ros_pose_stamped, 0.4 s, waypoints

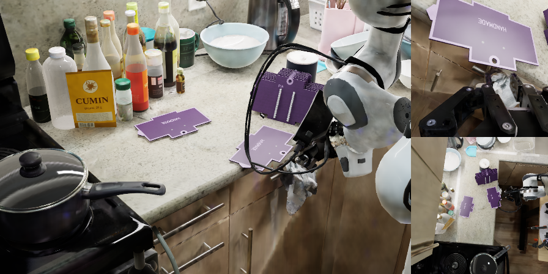R 485 -223 16, 75 -3 -66, 33 -85 40, 30. Camera -243 638 764, 66 -52 -54, -62 -78 0
pose: {position: {x: 0.4853, y: -0.2229, z: 0.0162}, orientation: {x: 0.879, y: 0.240, z: 0.394, w: 0.122}}
gripper: {position: 0.0300}

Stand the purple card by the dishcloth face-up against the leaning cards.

pose: {position: {x: 0.4827, y: -0.2198, z: 0.0167}, orientation: {x: 0.732, y: 0.371, z: 0.502, w: 0.273}}
gripper: {position: 0.0297}
